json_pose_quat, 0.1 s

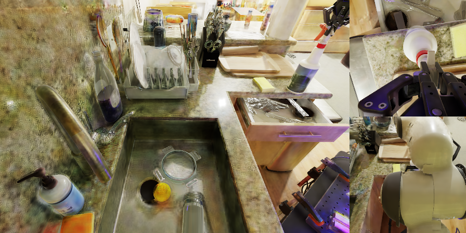R 497 -369 451, 0 0 -100, 72 70 0, 13. Camera 265 615 662, 58 -44 -68, -59 -81 2
{"arm": {"position": [0.497, -0.369, 0.451], "rotation": [0.001, 0.388, 0.922, -0.002], "gripper": 0.013}}

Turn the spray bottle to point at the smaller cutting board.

{"arm": {"position": [0.506, -0.377, 0.458], "rotation": [-0.001, 0.342, 0.940, -0.001], "gripper": 0.000}}
